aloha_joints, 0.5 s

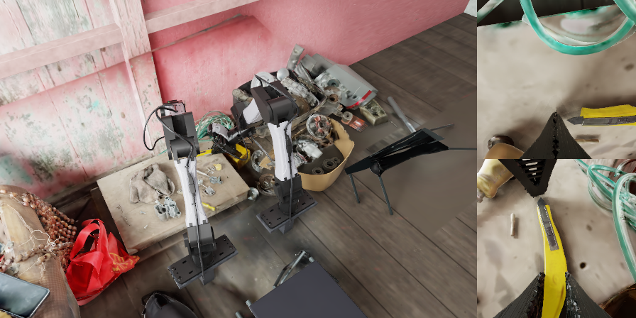R joints -9 114 54 -8 -46 -59, 390 -108 15, 37 66 -65, 87 -50 -2, 19. L joints -19 135 108 -61 7 -7, 424 -4 16, -3 -13 -99, -22 -97 13, 0. Camera -499 377 1064, 56 -38 -74, -56 -83 0
[-0.340, 2.364, 1.887, -1.069, 0.130, -0.127, 0.00, -0.153, 1.986, 0.949, -0.141, -0.807, -1.030, 0.21]

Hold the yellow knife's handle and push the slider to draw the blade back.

[-0.388, 2.363, 1.891, -1.048, 0.127, -0.180, 0.00, -0.153, 1.986, 0.950, -0.143, -0.807, -1.030, 0.00]
